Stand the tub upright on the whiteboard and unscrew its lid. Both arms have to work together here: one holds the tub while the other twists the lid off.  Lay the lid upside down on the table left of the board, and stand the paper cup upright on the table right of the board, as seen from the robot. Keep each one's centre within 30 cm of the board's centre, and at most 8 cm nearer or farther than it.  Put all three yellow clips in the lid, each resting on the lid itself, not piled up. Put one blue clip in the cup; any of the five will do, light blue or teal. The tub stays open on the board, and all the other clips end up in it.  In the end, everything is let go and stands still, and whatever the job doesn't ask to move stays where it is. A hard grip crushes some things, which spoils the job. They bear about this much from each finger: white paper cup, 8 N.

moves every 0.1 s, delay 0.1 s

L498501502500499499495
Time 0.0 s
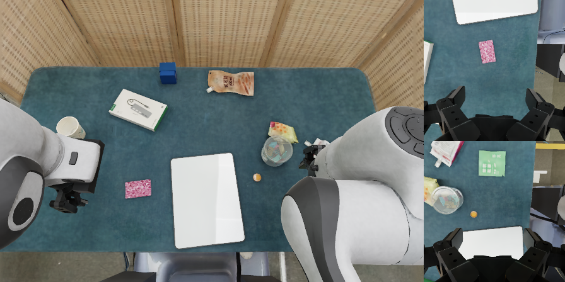C569 R555643276501600501499501400085e550559157 L430643279499600500494500400085e425559161

L496503503500499499495
L486510511500495496500
L475518519500492494500
L459531532500487490500
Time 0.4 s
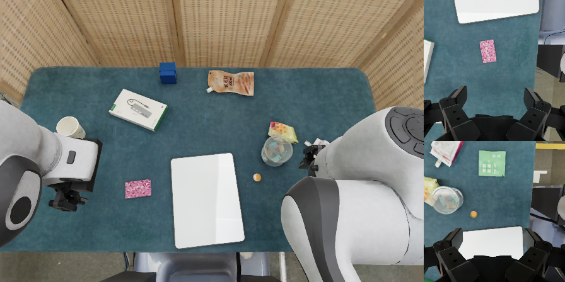C569 R555643276501600501499501400085e550559157 L428643281501600501498501400080e424558164

L448542541500483486500
L439551549500481483500
L434554554500479482500
L432556558501479482500
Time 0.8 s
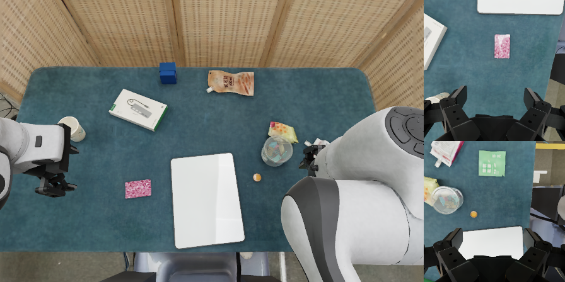C569 R555643276501600501499501400085e550559157 L412655292516598506517503402080e422554178

L431557560502479482500
L434559559505481478500
L436562557508482474500
L439566554513484469500
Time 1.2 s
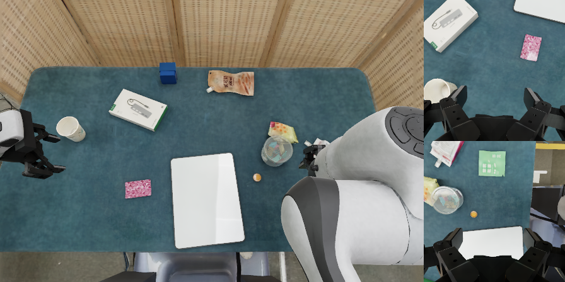C569 R555643276501600501499501400085e550559157 L394669307538591518540502408080e417553205

L442569551516486465500
L445569548520489463500
L446569547523490463500
L454561542522492468500
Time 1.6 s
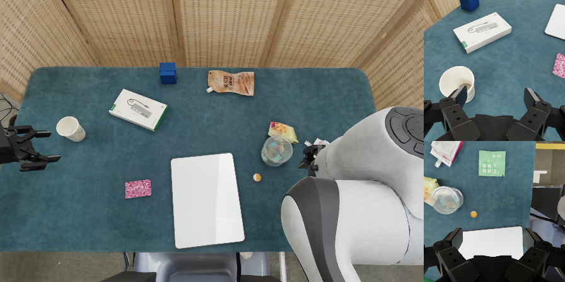C569 R555643276501600501499501400085e550559157 L379685318563565542556500417080e407564234

L462554537519494473500
L477538529514497481500
L487522524510499488500
L494508518507500493500
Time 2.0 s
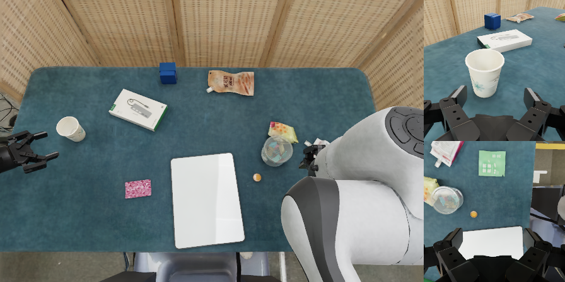C569 R555643276501600501499501400085e550559157 L369700325572542555561498421080e393580251

L498499513505501496500
L499496509504501498500
L499497506503501498500
L499499504502500498500
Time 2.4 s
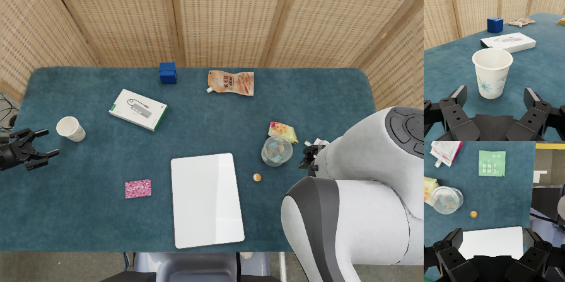C569 R555643276501600501499501400085e550559157 L369700327573540555561499421080e391584253

L500500503502500498500
L500501502
L500502502
L500502501
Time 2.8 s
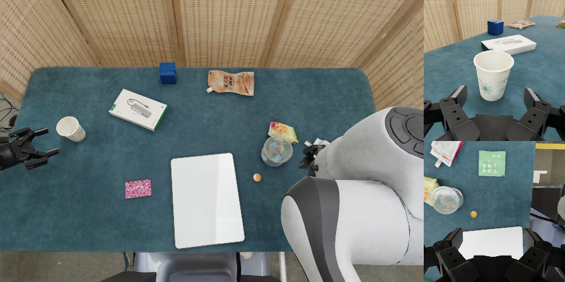C569 R555643276501600501499501400085e550559157 L369699328573538556561499421080e390585253

hold
hold
hold
hold
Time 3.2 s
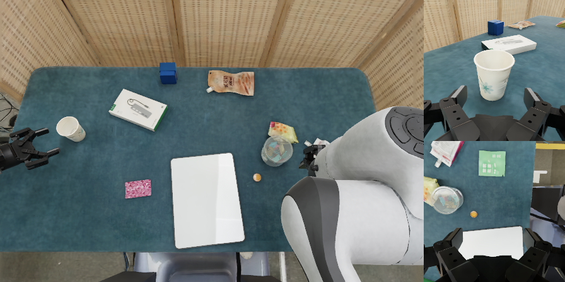C569 R555643276501600501499501400085e550559157 L369700328574538556561500421080e390585253

hold
L501499501
L502499502
L506501507
L511502512
L518506518
L523510522
L524515523
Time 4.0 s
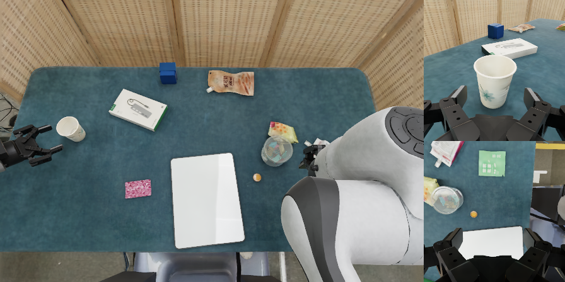C569 R555643276501600501499501400085e550559157 L373699332575535557560500420080e391586254

L524518523497500502500
L519518518497499503500
L513516514497499503500
L506512508497499503500
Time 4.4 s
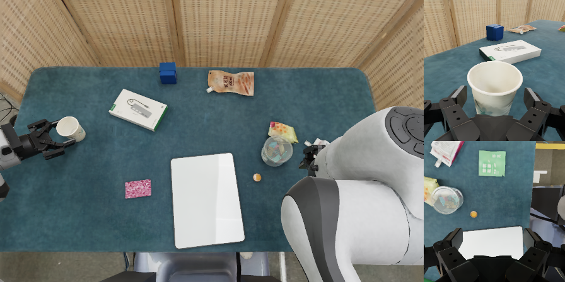C569 R555643276501600501499501400085e550559157 L380703338575535556560500420080e393587256

L501509505498499503500
L498507503498499503500
L497506502498499503500
L498506502498499503488
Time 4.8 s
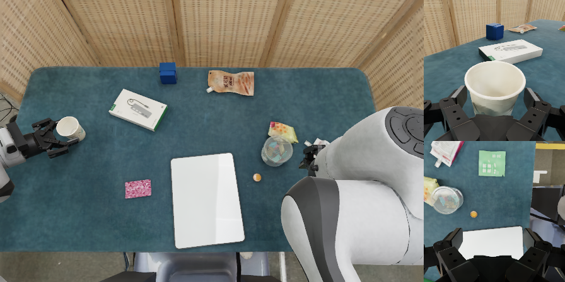C569 R555643276501600501499501400085e550559157 L381703339575535556560500420080e393588257

L498506501498499503488
L499505501498499502492
L500504501
L501502501
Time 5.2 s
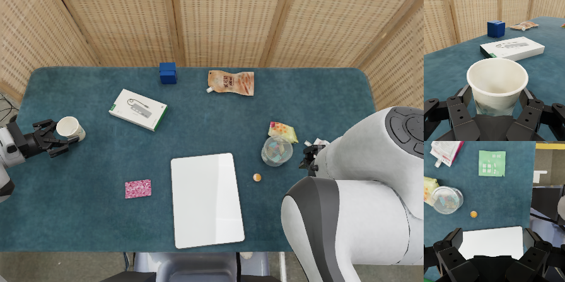C569 R555643276501600501499501400085e550559157 L380704339574537556560500420068e393588257

hold
hold
hold
hold
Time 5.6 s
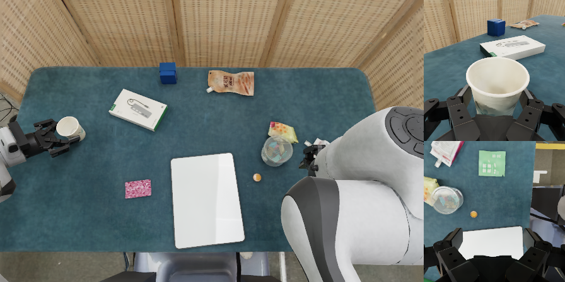C569 R555643276501600501499501400085e550559157 L381705339574537556560500420068e394588258

hold
hold
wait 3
L500499499
L500498499
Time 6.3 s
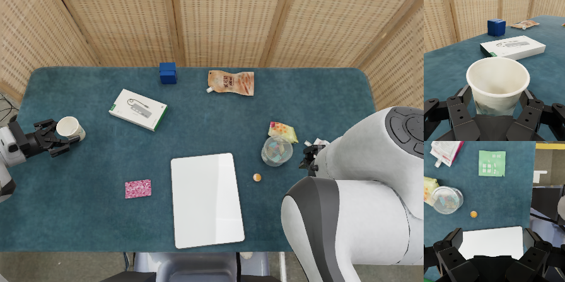C569 R555643276501600501499501400085e550559157 L381705339574537556561500421068e394588257

L500493499
L500488499
L501479499
L503470499
L507462497
L511457493
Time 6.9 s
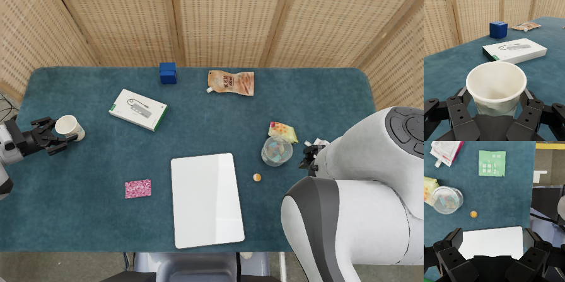C569 R555643276501600501499501400085e550559157 L380700341573537557562500421068e395585256

L525460486499505501500
L536464480499508501500
L556474472499513501500
L570482467499516501500
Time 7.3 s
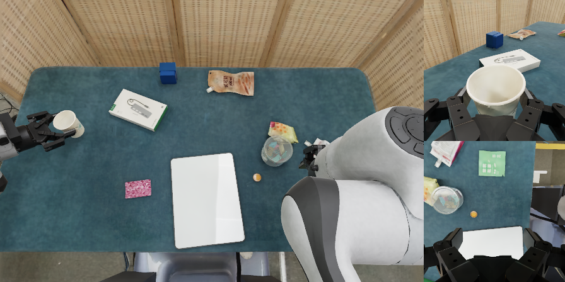C569 R555643276501600501499501400085e550559157 L387690339576537554558500418068e399578252

L583489462499519501500
L591493459500521501500
L593495458502522501500
L592496457502522502500
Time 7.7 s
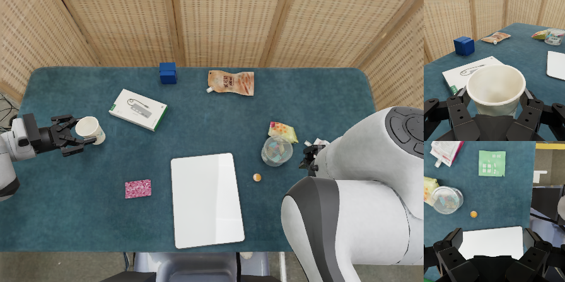C569 R555643276501600501499501400085e550559157 L411689330585536538542497409068e406573249

L590497457503522503500
L589496457503522503500
L588496456503523503500
L588496456503523503500
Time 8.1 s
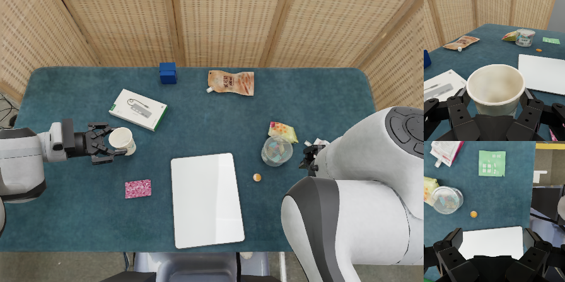C569 R555643276501600501499501400085e550559157 L439689320591536519522496403068e414569247

L586496457504523502500
L586497457504523502500
L584498457504523502500
L583499457504523502500
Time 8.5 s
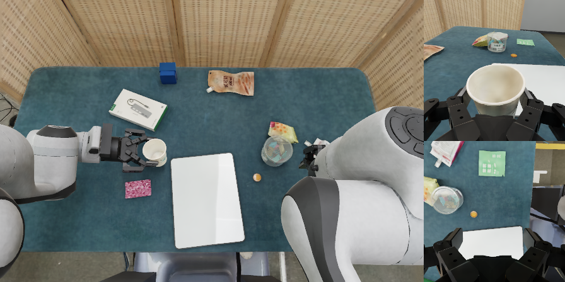C569 R555643276501600501499501400085e550559157 L466689310593536500501497400068e422567246

L583499458504524502500
L582499459504524502500
L581499460504523502500
L581499462504523502500
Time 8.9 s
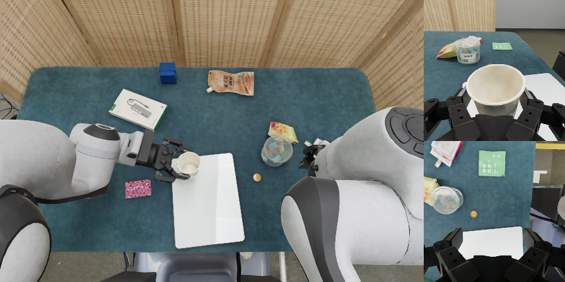C569 R555643276501600501499501400085e550559157 L492689298591536480479498402068e431566245

L581499465503523501500
L582501468502523501500
L581504470501522501500
L580507471501522501500
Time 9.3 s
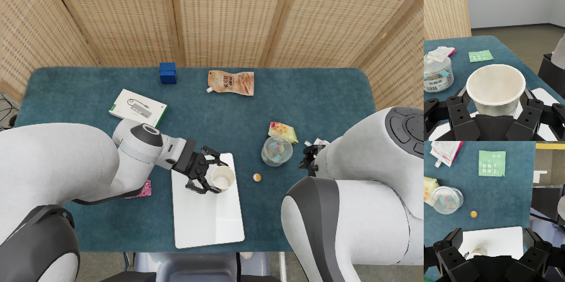C569 R555643276501600501499501400085e550559157 L518687287585536462459499409068e440568245

L574512475501519501500
L569515478501516501500
L556519483501512501500
L546522487501508501500
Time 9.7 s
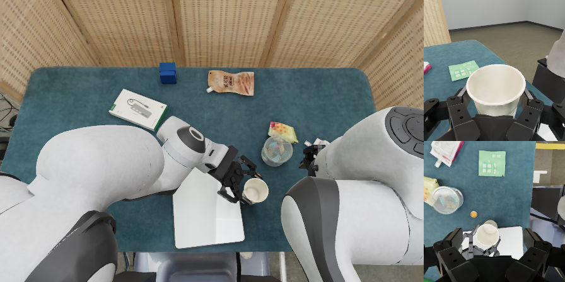C569 R555643276501600501499501400085e550559157 L540689278578537449445499416068e448573249

L532525492501505500500
L522526496501503500500
L513525500
L509525502
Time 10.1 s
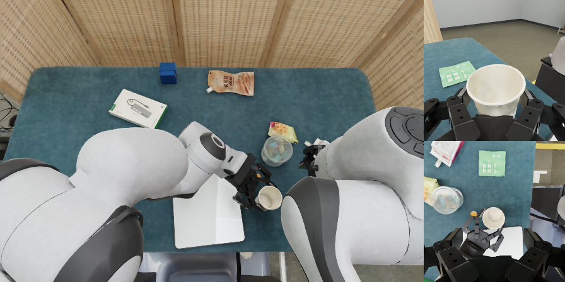C569 R555643276501600501499501400085e550559157 L548696275575538447443498418068e453578252

L506523503502502498500
L506522502502502498500
L505520502503502498500
L505519501503503498500
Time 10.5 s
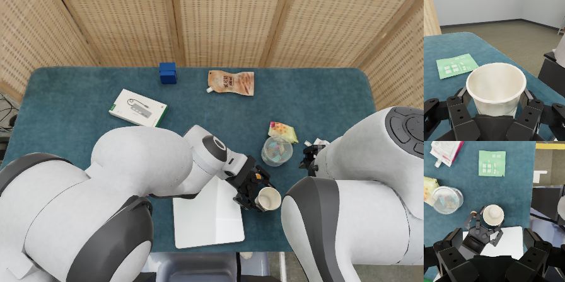C569 R555643276501600501499501400085e550559157 L548703276576538446444496418068e455583255

L505515501503503497500
L505511501503503497500
L504507501504503498500
L504504501504503498500
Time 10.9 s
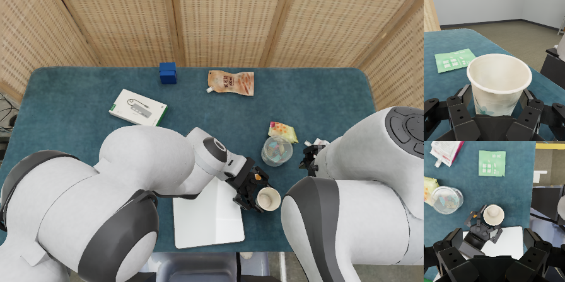C569 R555643276501600501499501400085e550559157 L548706276576537446444496418068e456585257

L503502500504503498500
L503501500504503498500
L503501499504503498500
L503501499503502498500
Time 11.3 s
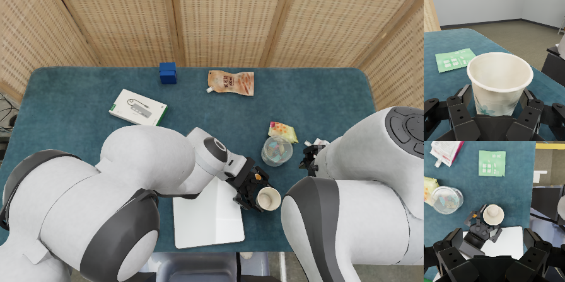C569 R555643276501600501499501400085e550559157 L549706276576538446443498418068e456586258

L502501499
hold
hold
hold
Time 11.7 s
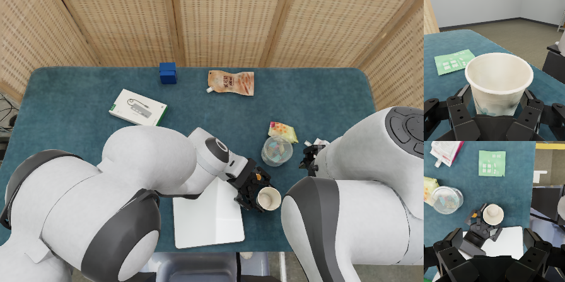C569 R555643276501600501499501400085e550559157 L549707276575538446442500419068e456586258

hold
hold
hold
L499499500500500500517
L499499500500500500517
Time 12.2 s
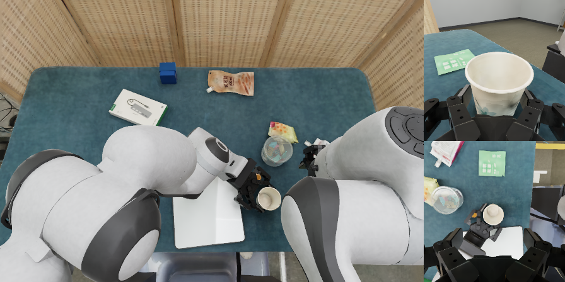C569 R555643276501600501499501400085e550559157 L549707276575538446442500419071e456586258

L499500500500500500513
L499500500500500500505
hold
hold
